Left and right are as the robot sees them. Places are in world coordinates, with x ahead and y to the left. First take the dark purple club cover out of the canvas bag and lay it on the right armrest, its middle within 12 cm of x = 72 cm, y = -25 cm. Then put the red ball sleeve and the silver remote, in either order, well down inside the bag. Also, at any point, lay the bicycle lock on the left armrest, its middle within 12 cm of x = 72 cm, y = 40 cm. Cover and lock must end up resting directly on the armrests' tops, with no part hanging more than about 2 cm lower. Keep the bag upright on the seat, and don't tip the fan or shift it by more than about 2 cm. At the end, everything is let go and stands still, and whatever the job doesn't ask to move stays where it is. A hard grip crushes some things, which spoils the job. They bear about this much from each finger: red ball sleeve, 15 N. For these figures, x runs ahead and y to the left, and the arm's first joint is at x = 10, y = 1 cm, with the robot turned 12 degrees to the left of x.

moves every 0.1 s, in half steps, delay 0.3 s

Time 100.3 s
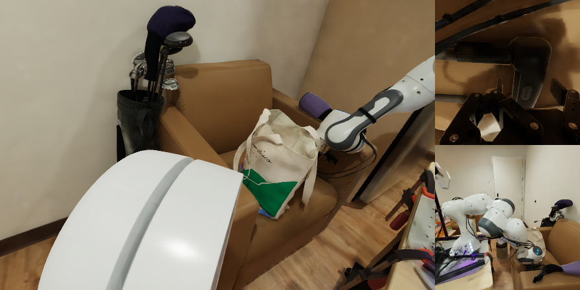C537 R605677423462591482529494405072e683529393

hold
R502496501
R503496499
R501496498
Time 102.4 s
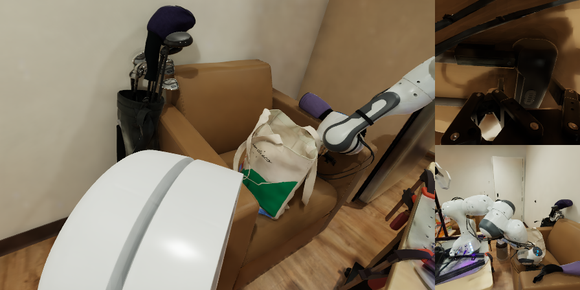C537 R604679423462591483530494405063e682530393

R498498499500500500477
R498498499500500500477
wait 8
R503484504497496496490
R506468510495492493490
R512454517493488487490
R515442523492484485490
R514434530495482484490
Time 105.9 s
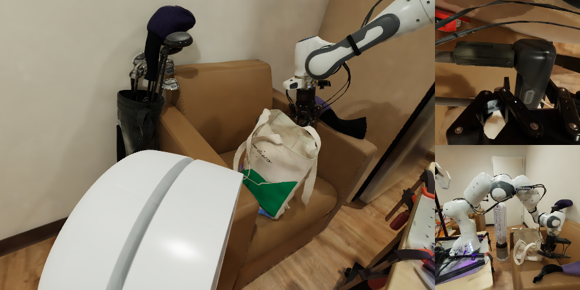C537 R612622453525595484567471432053e659492386

R440366477504504511490
R434376467503506513490
R432384462502510514490
R434398462504512513490
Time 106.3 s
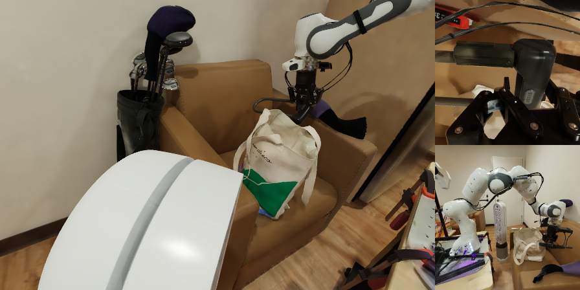C537 R605605453522597487569475432053e658483382

R435410465504514513490
R443424476505512512490
R438432480507512513490
R430436483509514513490
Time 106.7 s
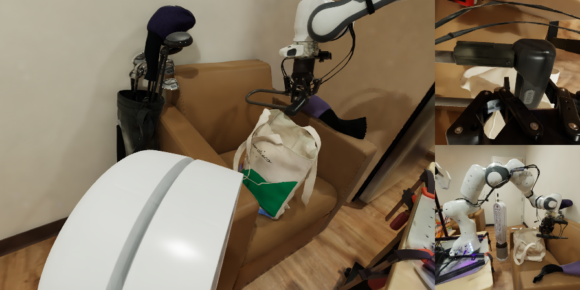C537 R593594444515598484570479432053e658475377

R428438484508514515490
R421440483508514515490
R418442481508514515490
R423446488509514513490
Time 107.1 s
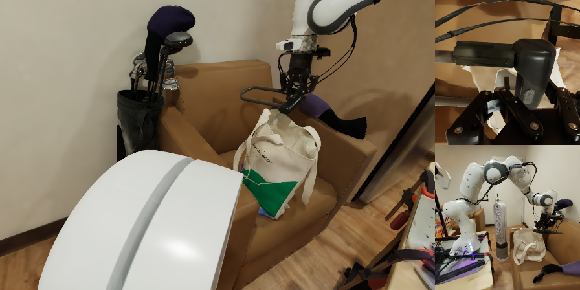C537 R584589435510598483569481430053e657471373

R418450486509514513490
R414452484508514515490
R419452488509514513490
R415454487509514513490
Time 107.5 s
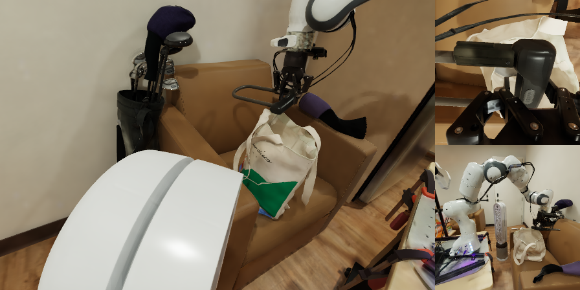C537 R575587427504598482567484428053e656470371

R411456487511514514490
R414458488510514516490
R411462487508512515490
R407464485508514515490
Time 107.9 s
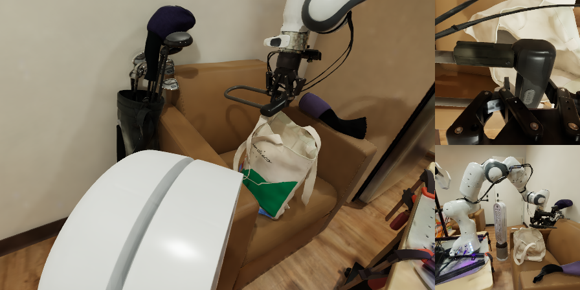C537 R565587420499598481566486426053e653469370

R401468484508514515490
R415466496509512513490
R411472494506512514490
R407480494505512516490
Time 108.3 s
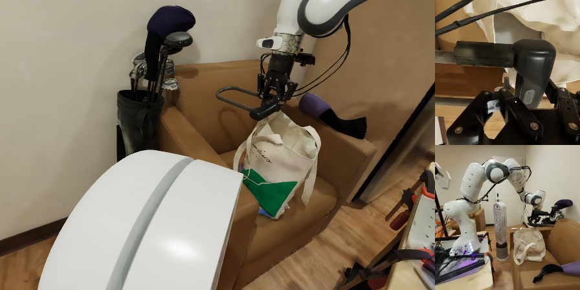C537 R555587412494598482564490424053e650469369

R397486491505514516490
R409484499505512516490
R405490497505512516490
R403496498505512516490
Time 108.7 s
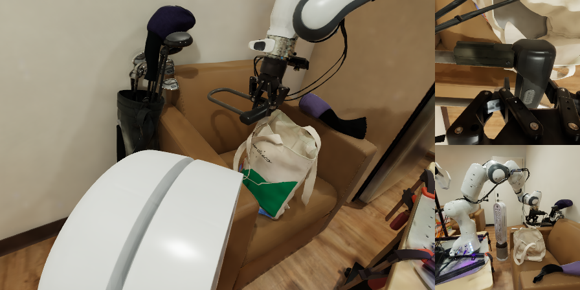C537 R546589405491598482563492423053e647469368

R396500497507514517490
R408496505506512514490
R404500504509512513490
R401504506509512513490
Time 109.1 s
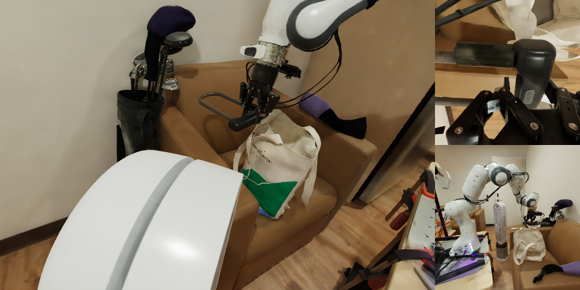C537 R537592398486597482561494421053e643472369

R393510504509512513490
R402504513509510513490
R402512513509510513490
R401520515509510513490
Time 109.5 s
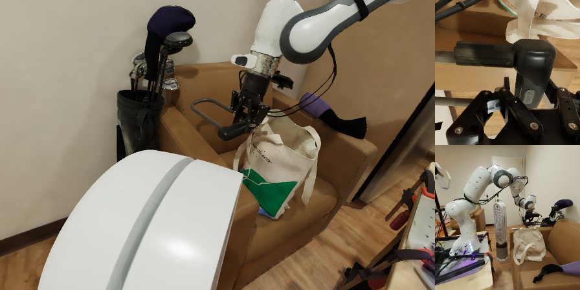C537 R530597391483597482559495419053e638475369

R398526516509510513490
R397538513508510515490
R397546513508510515490
R411534521509510513490
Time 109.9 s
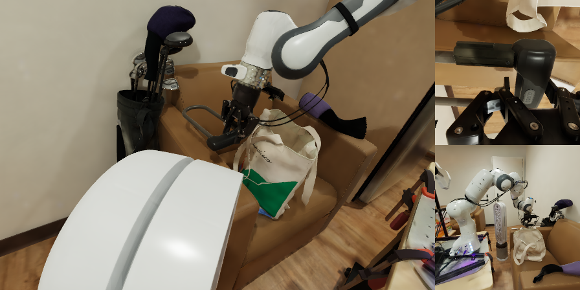C537 R522603385480596482558497419053e632480369

R420534527508508511490
R426530532508508511490
R432518538508508511490
R436516539510508512490
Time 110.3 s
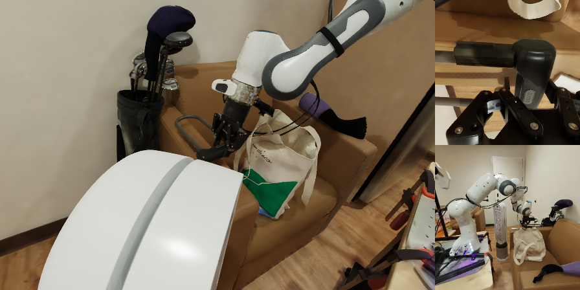C537 R516613380477596482557498418053e626487369

R438512538511508510490
R443504538509506509490
R444502537509506509490
R446500536509506509490
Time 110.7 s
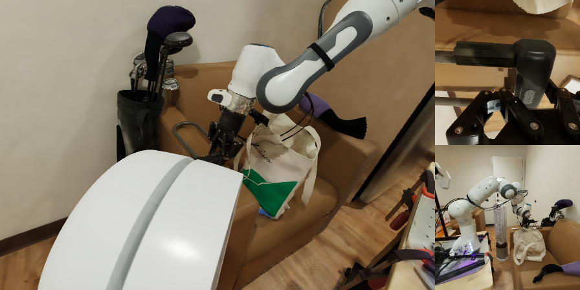C537 R513620379476595482556499417053e623492370

R449502535510506507490
R452506534508506506490
R452508534508506506490
R454512533508506506490
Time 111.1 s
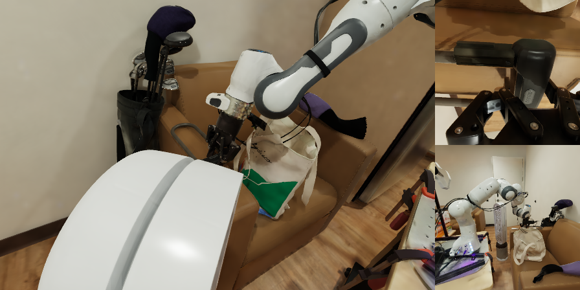C537 R511622379475595483556500417053e621495370

R456510534508506506490
R459506533506506505490
R459504533506506505490
R459504533506506505490
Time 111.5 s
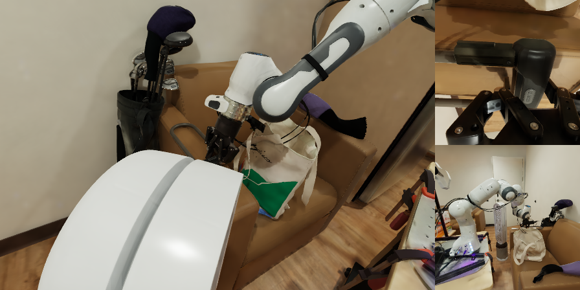C537 R511624379474595484556501417053e620496370

R459504533506506505490
R459504533506506505490
R459504533506506505490
R459504533506506505490
R459504533506506505490
R473504522506506505490
R488504510506506505490
R492504507506506505514
R496504503506506505511
R496504503505506503511
R498504508505504503500
R509472513512500499500
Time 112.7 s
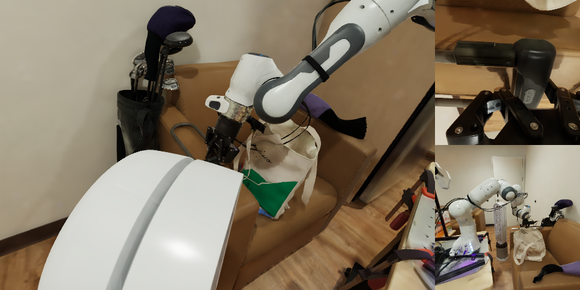C537 R510624379473595484555502417057e620496369

R521440515517496497500
R535426506530488495500
R544422497539480493500
R546434489545476491500
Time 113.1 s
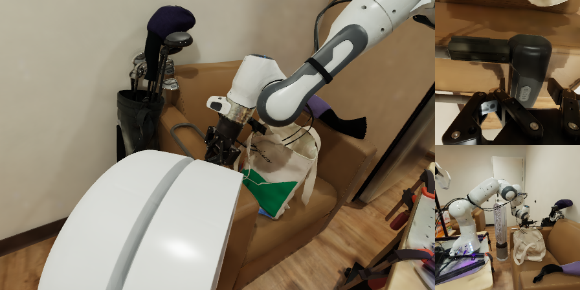C537 R511623378472595485556504417064e621493368

R542448483547476490500
R535458479549476491500
R530464477548476493500
R525466477547474495500
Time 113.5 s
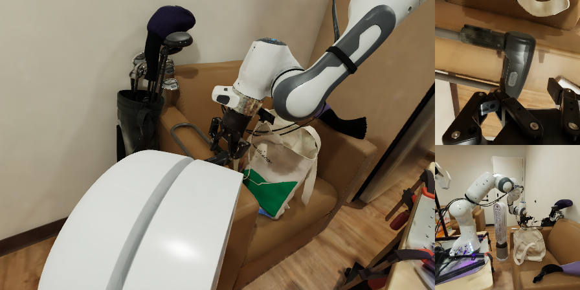C537 R516613375475597498566515426064e622482361

R521468477547474495500
R517470475547474495500
R513472473547474495500
R510474471547474495500
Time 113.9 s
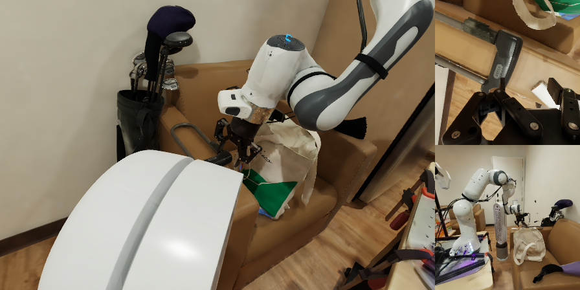C537 R522609370480596517577526442064e620472348

R509474473548474493500
R505476476551476492500
R502474474551476492500
R497474474551476492484
